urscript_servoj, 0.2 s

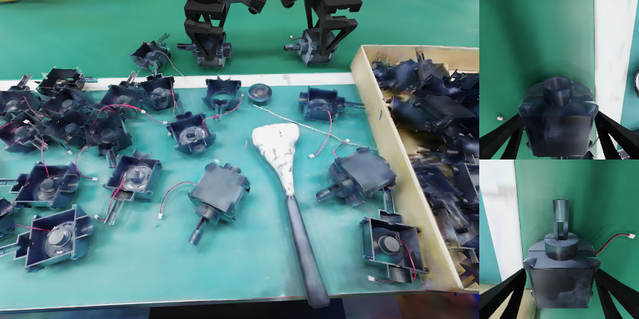R joints -96 18 109 -44 -82 72 65, 683 -151 46, 0 0 -100, 99 14 0, 76. L joints 97 -12 -112 50 88 -61 -67, 669 84 43, 1 2 -100, -99 12 0, 77. Torso joints 180. Base. Camera 219 27 316, 51 -1 -86, 0 -100 0
servoj([-1.6674, 0.3074, 1.8943, -0.7716, -1.4307, 1.2502, 1.1322]) # right
rq_move(60) # right
servoj([1.6941, -0.2132, -1.9628, 0.8687, 1.5387, -1.0589, -1.1763]) # left
rq_move(60) # left
set_torso([0.180])
set_base([0.000, 0.000, 0.0000])

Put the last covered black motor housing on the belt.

servoj([-1.6669, 0.3074, 1.8953, -0.7703, -1.4538, 1.2502, 1.1408]) # right
rq_move(56) # right
servoj([1.6941, -0.2137, -1.9625, 0.8687, 1.5434, -1.0619, -1.1780]) # left
rq_move(57) # left
